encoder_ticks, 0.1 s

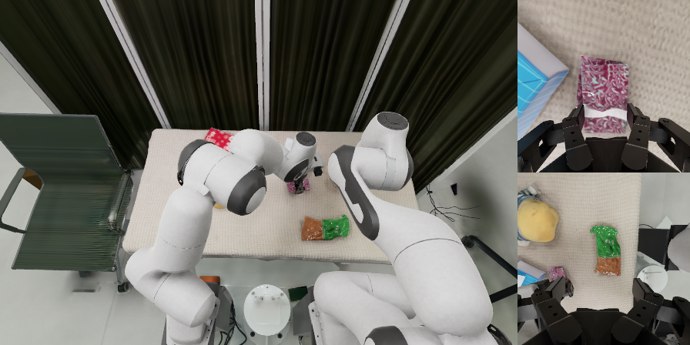R joints -1 -40 -1 -154 1 113 44, 328 -257 306, -2 2 -100, -100 3 2, 85. L joints -30 34 -7 -115 6 148 -12, 477 -114 28, -1 0 -100, -96 -27 1, 53. Camera -119 20 1151, 50 2 -86, 5 -100 1
2035,1595,2035,292,2056,3337,2552,85,1702,2433,1971,740,2117,3731,1916,53

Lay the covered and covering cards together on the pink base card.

2035,1595,2035,292,2056,3337,2552,85,1689,2453,1982,760,2120,3736,1900,12
